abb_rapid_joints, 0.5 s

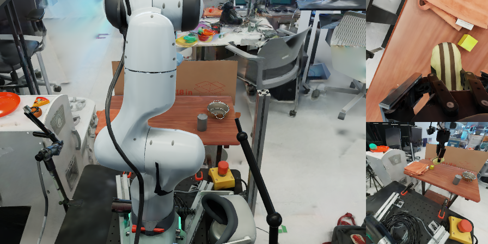R joints -3 16 8 -121 -3 137 62, 567 54 120, -3 3 -100, 82 57 -1, 35. Camera -554 -116 845, 80 6 -60, 7 -100 0
MoveAbsJ [-2.6,16.5,7.8,-121.5,-2.9,136.8,62.3], vmax, fine, tool0;
g_MoveTo 34.8;

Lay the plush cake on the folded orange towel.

MoveAbsJ [3.0,15.2,9.7,-123.7,-5.4,138.2,71.9], vmax, fine, tool0;
g_MoveTo 0.5;
